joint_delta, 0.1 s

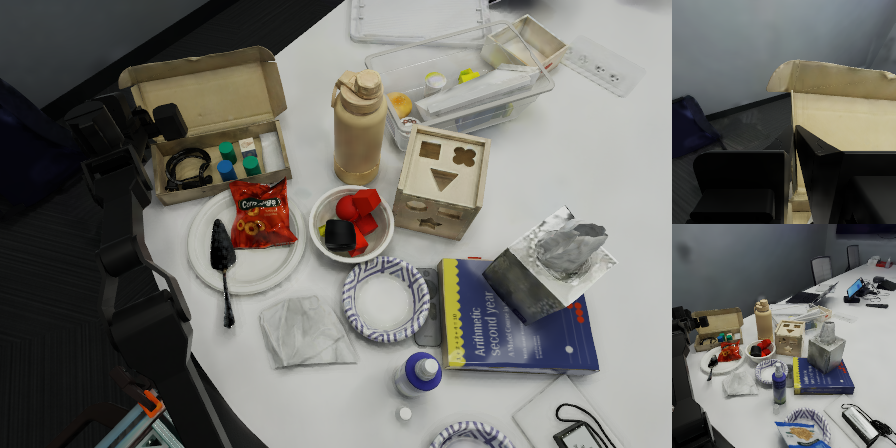R joints 68 154 125 9 16 0, 317 648 114, 60 73 -33, 79 -60 10, 2. Camera 156 3 761, 32 29 -90, 66 -75 0

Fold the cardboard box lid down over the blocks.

R503477383672507487499
